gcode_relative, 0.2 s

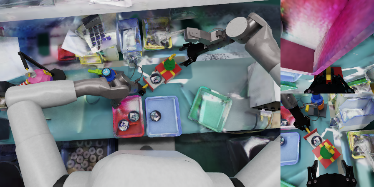R 505 -173 191, 6 59 -80, 100 -2 6, 70. L 393 20 38, 25 -33 -91, 79 61 0, 12. Camera 138 3 855, 27 4 -96, 1 -100 -4

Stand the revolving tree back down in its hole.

T1 G91 G1 X0.2 Y2.0 Z-5.7 A0.5 B0.6 C-0.7 S70.2
T2 G91 G1 X0.0 Y0.0 Z0.0 A0.0 B0.0 C0.0 S0.0
